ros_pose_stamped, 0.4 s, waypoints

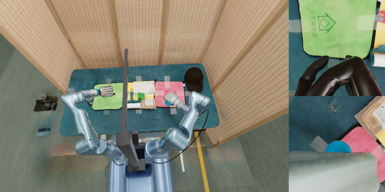R 403 -281 109, 1 3 -100, 73 68 3, 53, tips -14 94 118, -26 138 138, -35 86 99, -47 84 79, -64 80 72. L 475 223 185, 17 18 -97, 2 -98 -18, 29, tips 26 95 108, 50 125 129, 46 83 83, 57 81 65, 70 83 52. Camera -168 -48 1265, 48 -2 -87, -5 -100 0
right_pose: {position: {x: 0.4034, y: -0.2813, z: 0.1092}, orientation: {x: -0.401, y: -0.916, z: -0.018, w: 0.001}}
right_gripper: {position: 0.0531}
right_thumb: {thumb_x: -0.0136, thumb_y: 0.0941, thumb_z: 0.1177}
right_index: {index_x: -0.0264, index_y: 0.1382, index_z: 0.1379}
right_middle: {middle_x: -0.0348, middle_y: 0.0860, middle_z: 0.0987}
right_ring: {ring_x: -0.0466, ring_y: 0.0842, ring_z: 0.0794}
right_little: {little_x: -0.0638, little_y: 0.0798, little_z: 0.0725}
left_pose: {position: {x: 0.4747, y: 0.2235, z: 0.1846}, orientation: {x: -0.992, y: -0.003, z: -0.087, w: 0.092}}
left_gripper: {position: 0.0293}
left_thumb: {thumb_x: 0.0265, thumb_y: 0.0955, thumb_z: 0.1085}
left_index: {index_x: 0.0502, index_y: 0.1252, index_z: 0.1290}
left_middle: {middle_x: 0.0464, middle_y: 0.0830, middle_z: 0.0829}
left_ring: {ring_x: 0.0566, ring_y: 0.0811, ring_z: 0.0653}
left_little: {little_x: 0.0701, little_y: 0.0832, little_z: 0.0522}

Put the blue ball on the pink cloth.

right_pose: {position: {x: 0.5059, y: -0.1525, z: 0.1012}, orientation: {x: -0.299, y: -0.954, z: -0.018, w: 0.003}}
right_gripper: {position: 0.0380}
right_thumb: {thumb_x: -0.0136, thumb_y: 0.0941, thumb_z: 0.1178}
left_pose: {position: {x: 0.4747, y: 0.2235, z: 0.1846}, orientation: {x: -0.992, y: -0.003, z: -0.088, w: 0.092}}
left_gripper: {position: 0.0358}
left_thumb: {thumb_x: 0.0263, thumb_y: 0.0957, thumb_z: 0.1081}
left_index: {index_x: 0.0501, index_y: 0.1246, index_z: 0.1288}
